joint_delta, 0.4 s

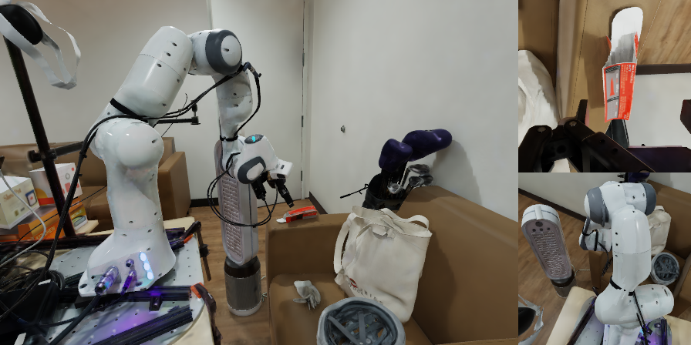R joints 27 37 5 -135 15 203 19, 537 276 122, 48 21 -85, 4 97 25, 85. Camera 118 -638 563, 29 91 -30, 95 -32 -4

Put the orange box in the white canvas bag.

R493594502577484517498488
